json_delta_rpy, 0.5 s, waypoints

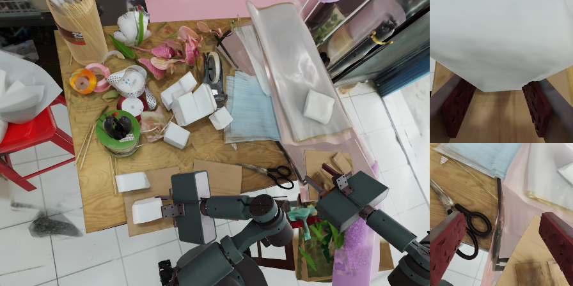R 405 -228 111, 75 16 -64, 32 -94 14, 53. L 425 192 56, 19 59 -78, 98 -5 20, 32. Camera 407 221 721, 21 -28 -94, -24 -94 23

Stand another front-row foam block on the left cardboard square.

{"right": {"position": {"x": -0.8, "y": -2.4, "z": -2.0}, "rotation": {"roll": -0.1, "pitch": 0.2, "yaw": -0.3}}, "left": {"position": {"x": 1.0, "y": 31.4, "z": -9.5}, "rotation": {"roll": 0.8, "pitch": -0.2, "yaw": 4.7}, "grip": 0.28}}
